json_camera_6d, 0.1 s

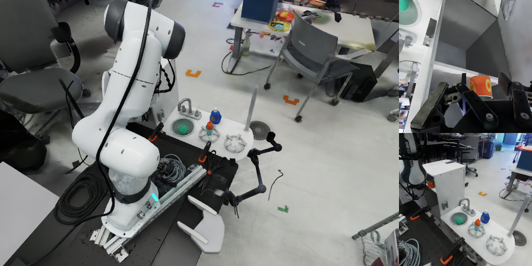R -363 -160 1256, -6 -6 100, -99 9 -6, 58. Camera 1154, 0 -62 -78
{"arm": {"position": [-0.363, -0.160, 1.256], "rotation": [0.082, 0.995, 0.064, -0.995, 0.086, -0.057], "gripper": 0.058}}

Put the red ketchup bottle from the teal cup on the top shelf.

{"arm": {"position": [-0.330, -0.140, 1.224], "rotation": [0.020, 1.000, 0.005, -1.000, 0.020, -0.020], "gripper": 0.058}}
